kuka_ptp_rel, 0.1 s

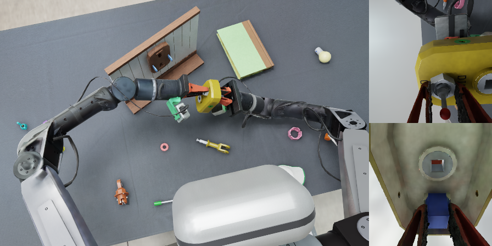R joints 1 146 -100 128 -68 31, 445 -100 220, 18 78 60, -98 13 13, 18. L joints -28 155 -90 -48 34 159, 456 -63 238, -13 -93 -36, 6 35 -93, 21. Camera 164 69 1029, 26 -7 -96, -25 -97 0

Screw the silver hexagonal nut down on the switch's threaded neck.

R: GRIP(0.0)
L: GRIP(5.3)
